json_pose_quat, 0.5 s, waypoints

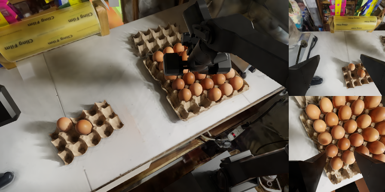R 321 -298 119, 28 -13 -95, -43 -90 0, 58. L 351 219 290, 76 -3 -65, -3 -100 1, 86. Camera 70 5 611, 43 -23 -87, -47 -88 1
{"right": {"position": [0.321, -0.298, 0.119], "rotation": [0.036, 0.964, -0.216, 0.152], "gripper": 0.058}, "left": {"position": [0.351, 0.219, 0.290], "rotation": [0.011, 0.907, -0.009, 0.420], "gripper": 0.086}}

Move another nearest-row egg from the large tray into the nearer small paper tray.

{"right": {"position": [0.237, -0.360, 0.101], "rotation": [0.063, 0.912, -0.377, 0.147]}}
